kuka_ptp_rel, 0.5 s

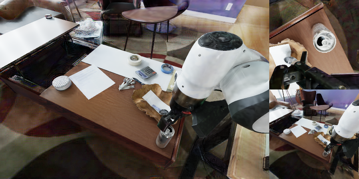R joints 35 36 0 -147 5 185 47, 333 228 220, 1 1 -100, 29 96 1, 88. Camera 326 504 679, 36 -54 -76, -81 -59 4

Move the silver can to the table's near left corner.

PTP_REL {A1 -0.03, A2 -0.01, A3 0.01, A4 0.01, A5 0.22, A6 -0.05, A7 -0.25}
GRIP(87.6)
